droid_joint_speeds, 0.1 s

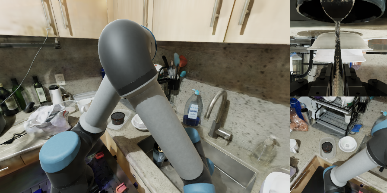R joints -235 -58 115 -80 -42 18, 448 -80 77, 25 93 -26, -97 26 -1, 12. Camera 3 -397 579, 63 66 -42, 73 -68 3

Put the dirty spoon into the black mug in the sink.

[-0.01, 0.12, 0.01, -0.13, -0.01, 0.00, 1.00]
